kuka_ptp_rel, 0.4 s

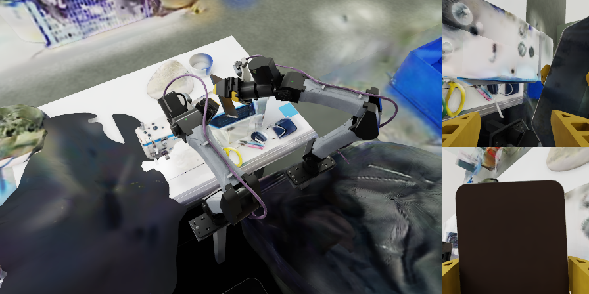R joints 39 68 65 -26 -3 56, 286 36 315, 65 60 -47, 8 -66 -75, 79. L joints 6 62 69 -64 48 -25, 245 112 298, 43 -71 -56, 6 -60 80, 56. Camera -317 379 1100, 46 -25 -85, -48 -88 0

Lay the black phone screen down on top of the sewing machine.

R: PTP_REL {A1 -2.64, A2 8.80, A3 12.07, A4 -13.44, A5 -0.10, A6 -13.72}
R: GRIP(64.6)
L: PTP_REL {A1 6.76, A2 1.10, A3 -0.89, A4 -6.99, A5 -6.89, A6 23.26}
L: GRIP(43.1)
